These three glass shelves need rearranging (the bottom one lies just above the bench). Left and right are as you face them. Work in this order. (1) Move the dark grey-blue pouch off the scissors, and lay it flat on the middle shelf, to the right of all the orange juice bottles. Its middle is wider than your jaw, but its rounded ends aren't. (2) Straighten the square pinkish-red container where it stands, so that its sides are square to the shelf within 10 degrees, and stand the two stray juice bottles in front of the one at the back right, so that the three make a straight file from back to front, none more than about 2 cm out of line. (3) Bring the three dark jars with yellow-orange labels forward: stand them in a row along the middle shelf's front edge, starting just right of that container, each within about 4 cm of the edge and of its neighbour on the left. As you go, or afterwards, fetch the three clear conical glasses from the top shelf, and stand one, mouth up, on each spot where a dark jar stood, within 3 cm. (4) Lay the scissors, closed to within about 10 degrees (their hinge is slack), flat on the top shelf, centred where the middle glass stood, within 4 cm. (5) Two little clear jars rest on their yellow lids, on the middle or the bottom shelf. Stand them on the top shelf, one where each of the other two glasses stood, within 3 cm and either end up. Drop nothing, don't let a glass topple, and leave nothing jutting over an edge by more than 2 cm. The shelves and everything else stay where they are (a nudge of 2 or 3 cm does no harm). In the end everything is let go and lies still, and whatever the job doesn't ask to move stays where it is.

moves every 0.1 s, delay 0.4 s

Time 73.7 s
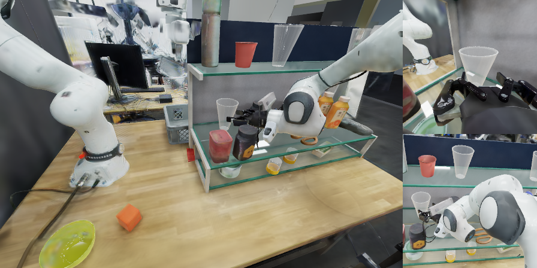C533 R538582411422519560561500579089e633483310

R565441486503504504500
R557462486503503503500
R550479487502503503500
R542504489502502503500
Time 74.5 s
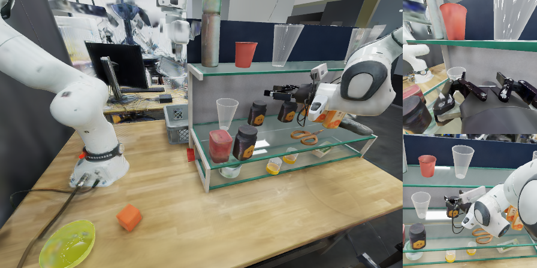C533 R573551411427511568568499573089e647460292

R522553508504503502500
R509537513504502501500
R499523518504501501500
R496510515504501500500
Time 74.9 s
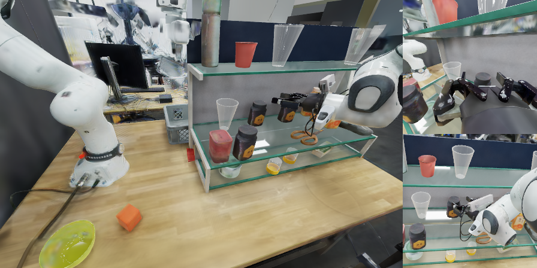C533 R583561411429509569570502572089e650462295

R496503510504500500500
R498502504504500499500
R500502501503500499500
R501502499503501499500
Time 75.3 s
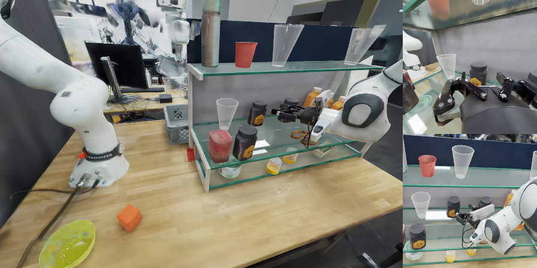C533 R586573414430508571571503570089e652470303

R501503499
R501503499
R501502499
R502500499
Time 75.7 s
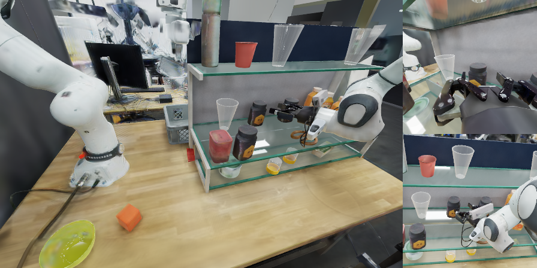C533 R585573416430506571571502570089e652472305

R503499500
R503498500
R503498500
R502498500
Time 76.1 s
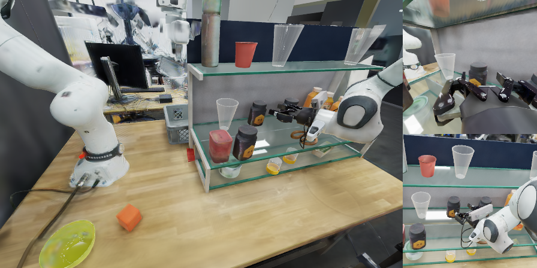C533 R585574415430506571571500571089e652472305

R501499499
R500499498
R500499498
R500499498
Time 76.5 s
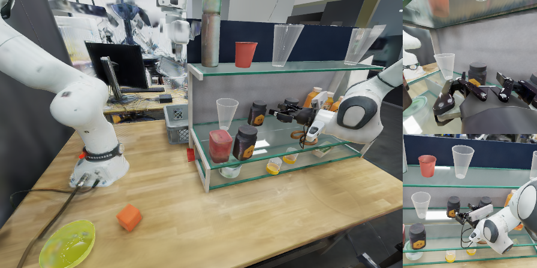C533 R585574416430505571571500570089e652473305

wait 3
R497499503
R493499507
R483500517
R474501527
R467505535
R463510539
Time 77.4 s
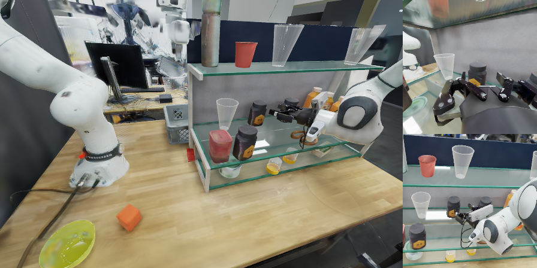C533 R585574415431505572572500570089e652473305

R468513535
R475514531
R485514523
R492512517
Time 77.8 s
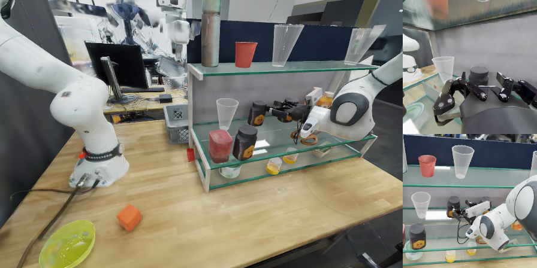C533 R580571420430504572572499570089e650474307

R496511513
R497510510
R497509508
R497509508
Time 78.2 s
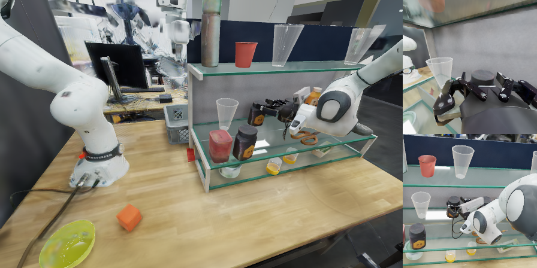C533 R573572426430503571571499570089e647479310

R496507507
R496505505
R498503503
hold
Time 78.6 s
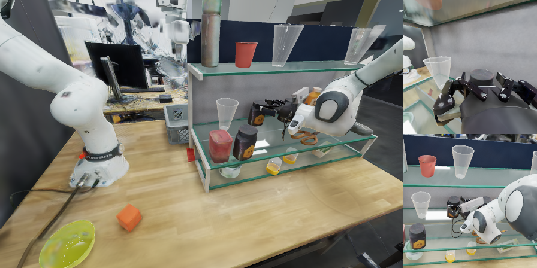C533 R573573427431504572572499570089e647480311

hold
R502500499
R501499498
R500499498
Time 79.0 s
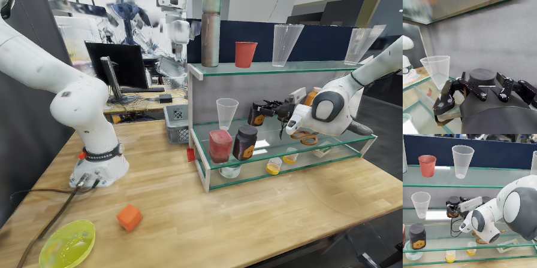C533 R572574429431505572572500569089e646482312

R499499498
R500499498
R500498498
R500498498
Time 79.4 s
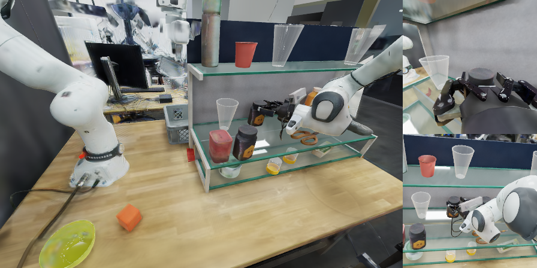C533 R572575429431505572572500569089e646482312

R500498498
R500498498500499500460
R500498498500499500460
R500498498500499500460
R500498498500499500460
R500495498500499500460
R500490498500499500460
R501480496500499500460
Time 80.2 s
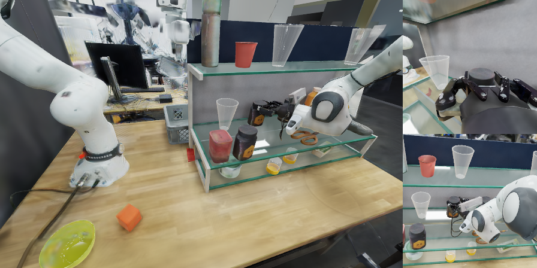C533 R572575429431505572572500569071e646482312

R501470494
R503466482
R505465470501498501490
R509473449501497501490
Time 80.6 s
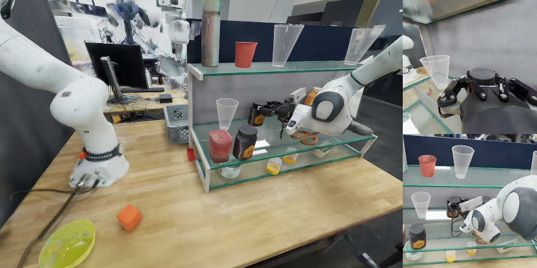C533 R572575429430506571572500570066e646482311

R513479433501497502490
R515483418502496502490
R515484410503495502490
R508482413504495501490
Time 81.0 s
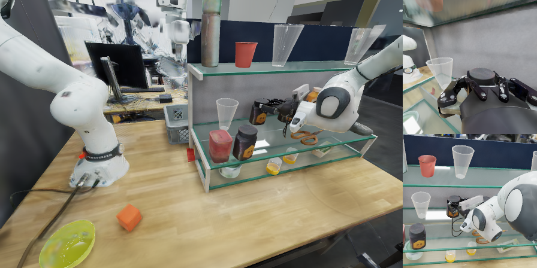C533 R573571425429508570571500571066e646476308

R501479418505495501490
R483476426506495501490
R469474433506495501490
R463477447506497501490
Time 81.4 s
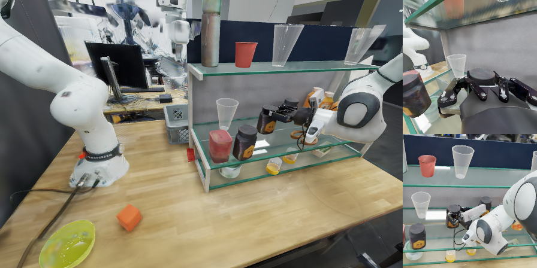C533 R576572403426509567568503574066e648467300

R463482460506499501490
R474492476506500502490
R484501489506501502490
R493504501506502502490
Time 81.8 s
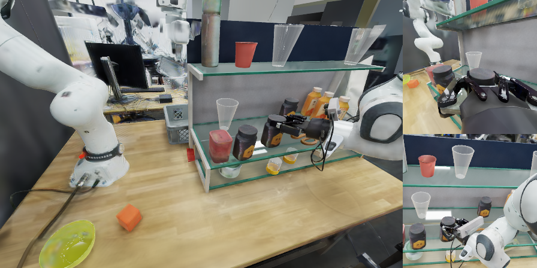C533 R571572380422510562562504578066e647460292

R497506508506503502490
R498501511506504502490
R498498511505503502490
R498498511504503501490
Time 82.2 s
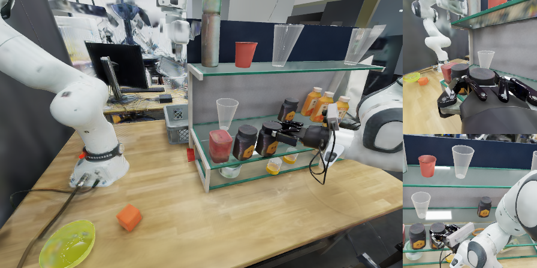C533 R563573369420510559559503580066e645459290

R498498511504503501490
R498498511504503501490
R498498511504503501490
R498498511503503501490
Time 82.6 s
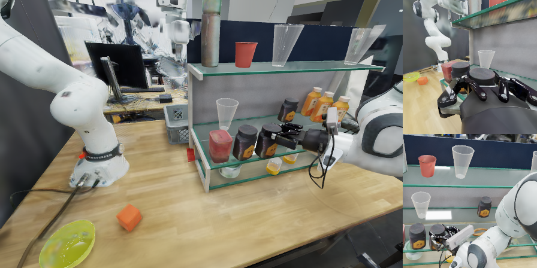C533 R563575369420508559560502580066e645460292

R498498509502502501490
R498498505
R498498502
R499498500
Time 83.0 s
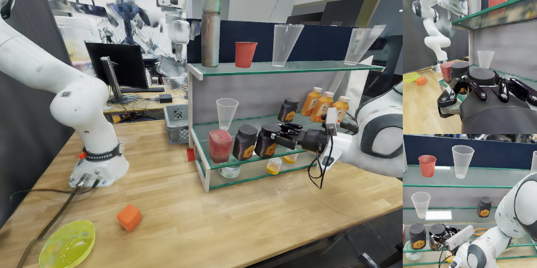C533 R563575370421507560560501580066e645461293

R500498499
R500498499
R500498499
R500498499
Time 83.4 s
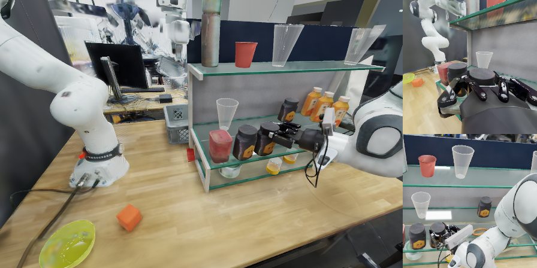C533 R563575372421505562562500579066e645462295

R500498498
R500498498
R500498498
R500498499
R500498499500500500523
R500498499500500500523
R504497495500500500523
R510498492500500500516
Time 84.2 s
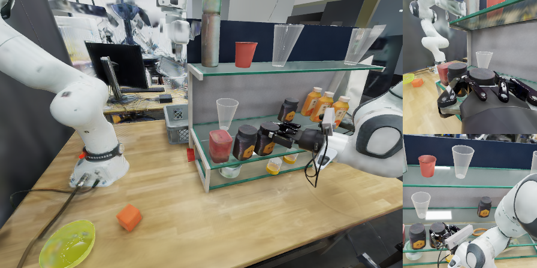C533 R563575372422505562562500579066e645462295

R522500483499500500507
R532500474
R540495468498500500500
R545489466498500499500
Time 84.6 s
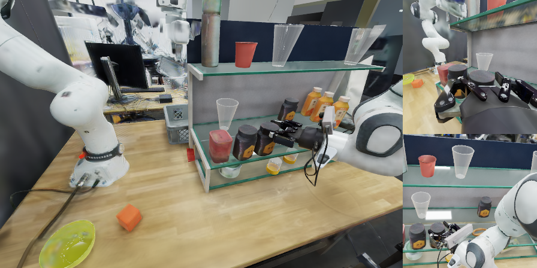C533 R562573372421504562562500579082e645462294

R544475477497501499500
R540461488497501499500
R535444505496502499500
R532433517495503497500
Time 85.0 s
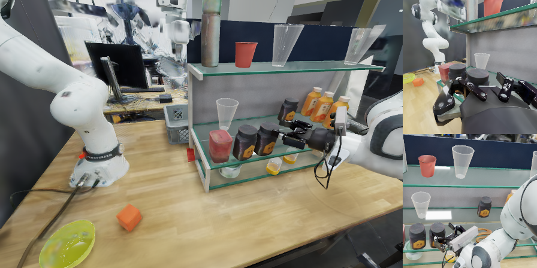C533 R570571368422505563563499578089e647458289

R529425528495505496500
R526422534494506495500
R523422541494506495500
R519425546494506496500
